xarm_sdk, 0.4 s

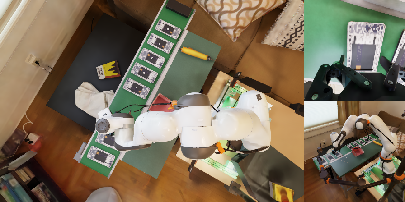R 546 358 262, 0 -1 -100, -24 97 0, 89. Camera 374 217 1407, 5 -8 -100, -85 -52 0
arm.set_servo_cartesian([546.3, 357.5, 262.1, -179.8, -0.3, -165.8])
arm.set_gripper_position(850)

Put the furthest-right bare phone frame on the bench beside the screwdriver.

arm.set_servo_cartesian([549.1, 359.3, 255.7, -179.9, 0.3, -165.9])
